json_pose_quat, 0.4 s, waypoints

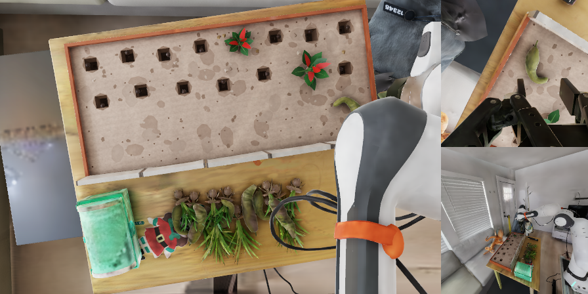R 625 -179 126, -1 1 -100, -60 80 1, 42. Camera 602 102 777, -6 -5 -100, 0 -100 5
{"arm": {"position": [0.625, -0.179, 0.126], "rotation": [0.004, 0.319, -0.948, -0.004], "gripper": 0.042}}

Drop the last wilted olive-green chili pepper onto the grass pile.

{"arm": {"position": [0.627, -0.179, 0.046], "rotation": [0.002, 0.335, -0.942, 0.001], "gripper": 0.043}}
